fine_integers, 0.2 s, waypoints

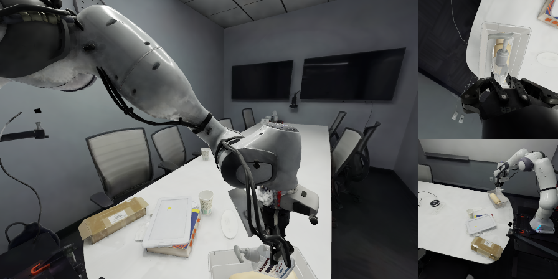R 474 -480 243, 0 -1 -100, 75 67 -1, 36. Camera 99 -537 662, 81 52 -28, 54 -84 -2
47375,-47961,24260,12827,28645,-198,3611

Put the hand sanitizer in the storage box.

48211,-51289,22955,13416,27582,-671,0
